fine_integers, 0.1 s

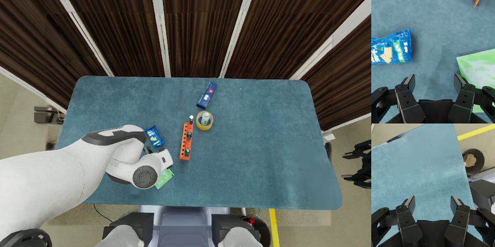R 304 -526 310, 0 0 -100, -95 32 0, 58. L 359 146 30, 30 13 -94, -85 -42 -33, 62. Camera 242 -18 848, 34 1 -94, 2 -100 0
30352,-52630,31003,18247,-25553,11,5808,35908,14577,2975,-24194,15091,-2732,6230

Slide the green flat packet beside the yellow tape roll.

30365,-52655,31057,18247,-25550,7,5784,34742,14314,2423,-23808,14748,-2834,6233
